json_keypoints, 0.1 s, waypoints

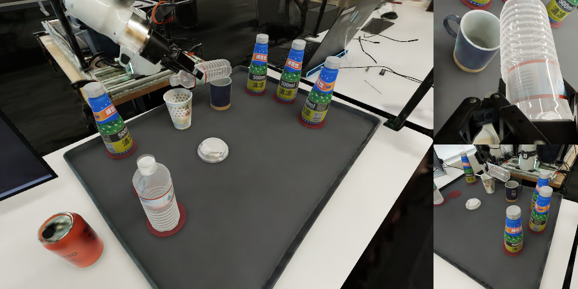R 437 -22 173, 37 66 -66, 90 -10 41, 59. Camera 943 -350 477, -55 44 -71, 64 77 -1
{"arm": {"points": [392.5, -100.6, 251.3, 401.2, -17.8, 156.2, 473.0, -25.7, 189.1]}}

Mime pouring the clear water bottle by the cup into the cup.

{"arm": {"points": [381.1, -96.4, 259.9, 412.0, -10.0, 180.0, 447.7, -16.5, 196.8]}}
